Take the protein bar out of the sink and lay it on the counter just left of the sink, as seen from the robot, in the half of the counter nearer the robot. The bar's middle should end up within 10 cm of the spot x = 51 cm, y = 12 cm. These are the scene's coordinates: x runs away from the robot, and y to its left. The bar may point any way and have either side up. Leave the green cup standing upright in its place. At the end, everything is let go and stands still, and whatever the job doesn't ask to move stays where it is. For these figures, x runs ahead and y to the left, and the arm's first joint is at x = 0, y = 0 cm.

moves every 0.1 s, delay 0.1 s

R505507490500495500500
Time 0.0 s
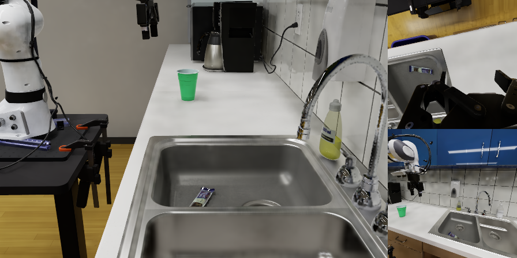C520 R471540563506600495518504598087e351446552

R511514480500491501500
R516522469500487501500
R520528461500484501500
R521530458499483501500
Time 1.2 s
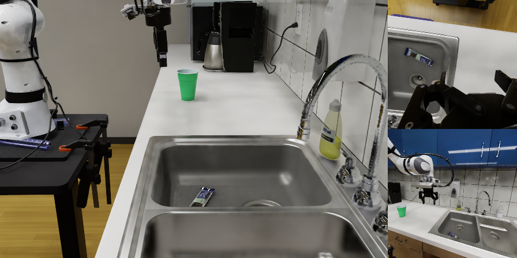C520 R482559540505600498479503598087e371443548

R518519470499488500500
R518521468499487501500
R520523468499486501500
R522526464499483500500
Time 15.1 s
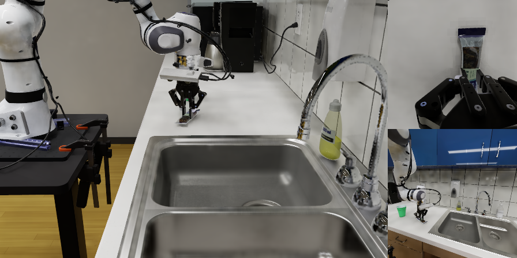C520 R499609580500600501406499534022e423460557

R507500503
R504500501
R502500499
R500500498
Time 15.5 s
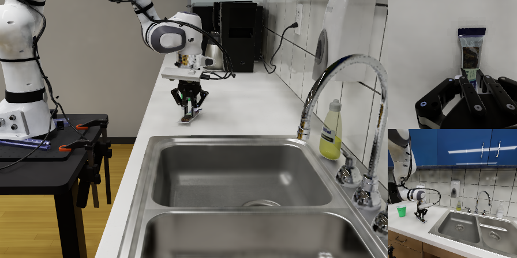C520 R501609581500600501406500535022e423460557

R499500498
R499499499
hold
hold
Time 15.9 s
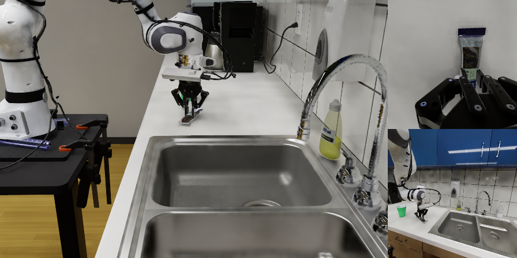C520 R501609580500600500406500535022e423460557

hold
hold
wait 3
R499499500500499500540
R499499500500499500540
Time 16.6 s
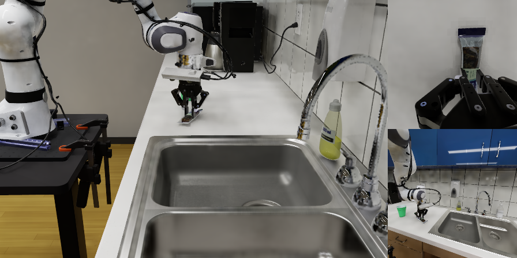C520 R501609580500600500406500535022e423460557

R499499500500500500540
R499498500500500500540
R499497500500500500540
R499496500500500500539
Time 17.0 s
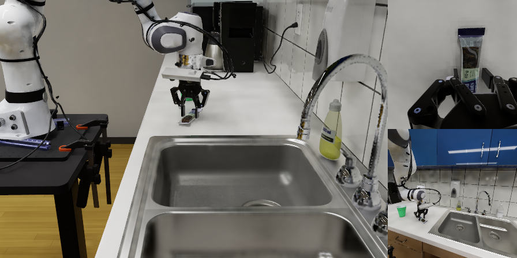C520 R501609580500600500406500535057e423460557

R499484500500500500531
R499472500500500500522
R499451500500500500513
R498434501500500500505
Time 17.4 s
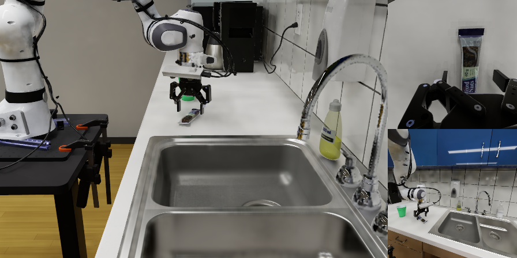C520 R502604580500600499406500535088e420458557

R497427501
R495427501
R494449501
R493472501
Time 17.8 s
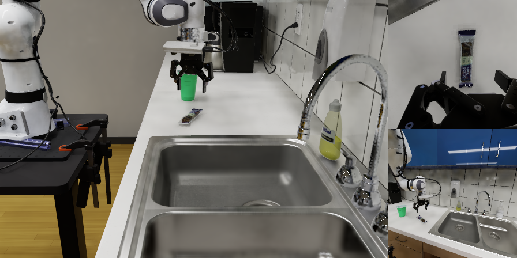C520 R502583580500600497406501535088e410452556

R494492501503499500500
R494503501503499501500
R494505501503499501500
R495504502503499501500
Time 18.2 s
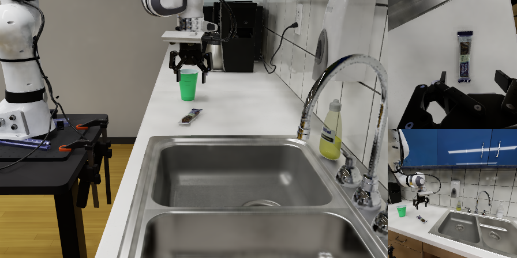C520 R501580580500600498406501535088e406450555

R497503502503500500500
R499502502
hold
R502500501
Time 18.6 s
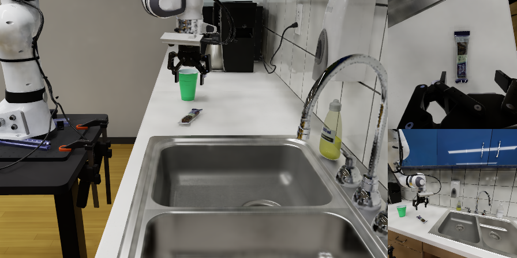C520 R501581580499600500406499535088e406450555

R502499501
hold
hold
hold
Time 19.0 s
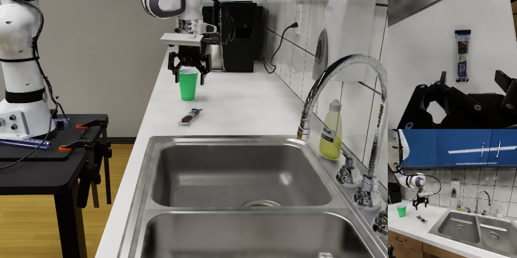C520 R501581580500600500406500535088e406450555

hold
hold
hold
hold
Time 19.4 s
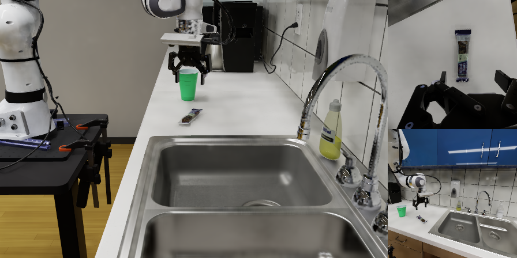C520 R501581580500600500406500535088e406450555

hold
hold
hold
hold
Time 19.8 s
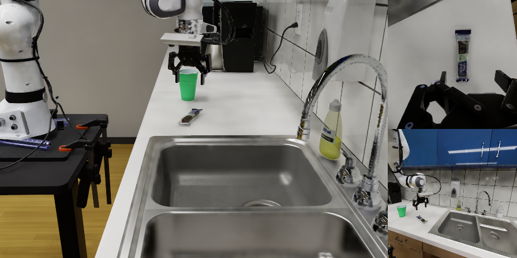C520 R501581580500600500406500535088e406450555

hold
hold
hold
hold
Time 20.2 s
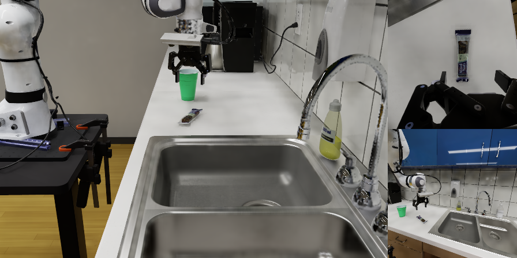C520 R501581580500600500406500535088e406450555

done
